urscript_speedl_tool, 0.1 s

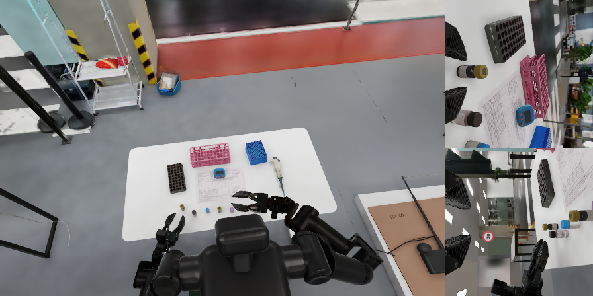R 21 1128 428, -96 20 20, -21 -3 -98, 34. L -271 1314 415, 25 31 92, 96 0 -26, 36. Camera 1366, -2 84 54, 100 3 0

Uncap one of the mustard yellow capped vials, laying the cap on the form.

speedl(in_tool([0.000, 0.000, 0.000, 0.00, 0.00, 0.00]), a=5) # right
rq_move(167) # right
speedl(in_tool([-0.044, -0.005, 0.101, 0.00, 0.00, 0.00]), a=5) # left
rq_move(161) # left
